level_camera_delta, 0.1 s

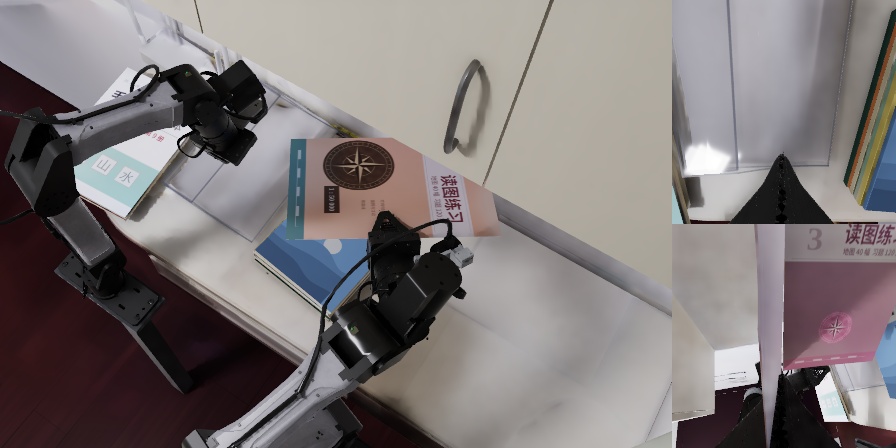R 71 908 466, -9 26 96, 2 96 -26, 1. L -185 1130 709, 13 98 17, 84 -2 -54, 0. Camera 1266, 0 89 45, 100 0 0

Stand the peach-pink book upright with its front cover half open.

R526473496508531484499 L500500500500500500500
